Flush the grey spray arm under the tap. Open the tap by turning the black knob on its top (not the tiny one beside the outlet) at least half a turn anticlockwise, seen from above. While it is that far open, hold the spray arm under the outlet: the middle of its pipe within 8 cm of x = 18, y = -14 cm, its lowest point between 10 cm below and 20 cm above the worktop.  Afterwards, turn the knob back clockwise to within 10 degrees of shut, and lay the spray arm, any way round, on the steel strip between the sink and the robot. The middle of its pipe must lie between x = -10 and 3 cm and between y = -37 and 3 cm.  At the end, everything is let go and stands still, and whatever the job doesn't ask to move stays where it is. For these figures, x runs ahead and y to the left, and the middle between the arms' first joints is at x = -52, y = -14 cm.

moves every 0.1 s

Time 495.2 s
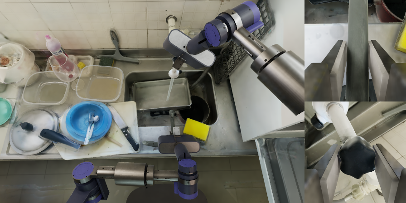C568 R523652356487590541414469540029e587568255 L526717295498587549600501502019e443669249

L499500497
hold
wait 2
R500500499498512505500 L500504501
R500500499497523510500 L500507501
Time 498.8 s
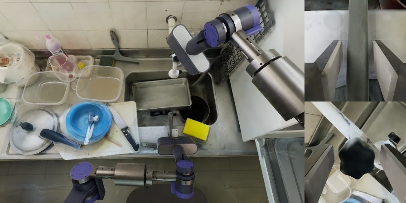C568 R523652355487591540561539431055e582569251 L525726295498587550600501503035e441670249

R500496498500499500540 L500496499500500500515
R501494497500499500524 L500493498
R502485494500500500510 L500483495
R503478490 L500474493
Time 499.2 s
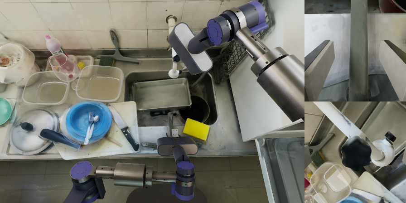C568 R524647353487591540561539431089e582565249 L525721294498587550600501503042e441669250

R503473488 L500469492500500500540
R503471488 L501467492500500500540
R503476490 L501473493500500500531
R502482492 L501479494500500500509
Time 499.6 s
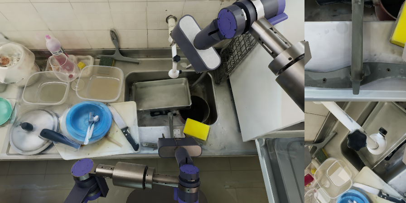C568 R525637349487590541561540431089e583558245 L525709291498587550600501503089e443665252

R501491496 L500489497
R500497499e505497501 L501497500e499495504
Re505498502 L500500500e498496503
hold
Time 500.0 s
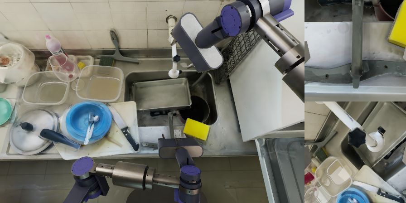C568 R525635348487590541561540431089e585556244 L525707290498587550600501503090e444664253

hold
hold
hold
hold
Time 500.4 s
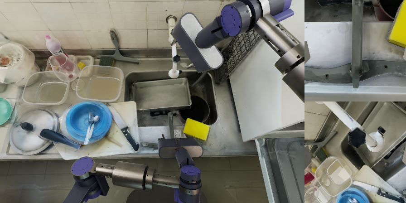C568 R525635348487590541561540431089e585556244 L525707290498587550600501503090e444664253

hold
hold
hold
hold
